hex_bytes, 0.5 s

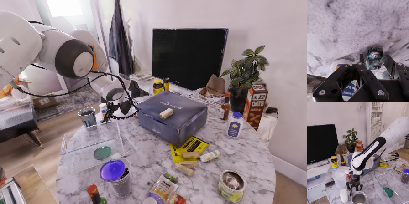R -346 559 825, -49 87 8, -15 0 -99, 44. Camera 575, -3 47 88, 100 7 0

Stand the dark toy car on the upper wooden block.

7FD7FF8057FB806804E63
